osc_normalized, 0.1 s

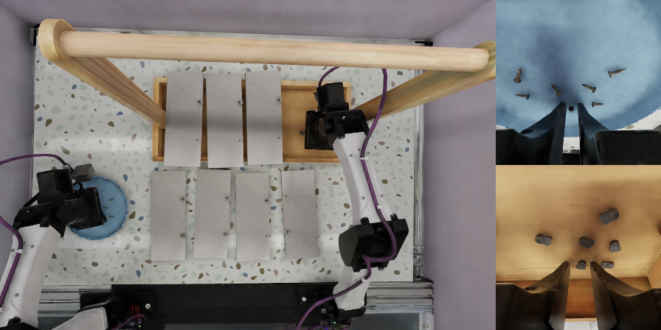R 438 -258 18, 4 -1 -100, -8 -100 1, 22. L 245 348 16, -3 -1 -100, 17 -98 0, 15. Camera 378 -20 900, 1 -6 -100, -2 -100 5

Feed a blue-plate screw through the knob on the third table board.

[-0.003, 0.000, 0.000, 0.000, -0.008, 0.001, 0.48, 0.000, 0.000, 0.000, 0.000, 0.000, 0.000, 0.66]
